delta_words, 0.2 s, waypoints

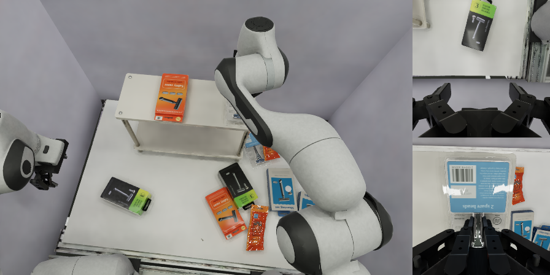R 138 782 523, 0 100 0, 100 0 -9, 11. L -451 811 265, 0 100 0, -9 0 -100, 85. Camera 1177, 2 90 43, 100 -2 0

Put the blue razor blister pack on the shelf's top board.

R left 9 down 7 away 3 ccw 1 close 11 L right 0 tipaway 0 open 1
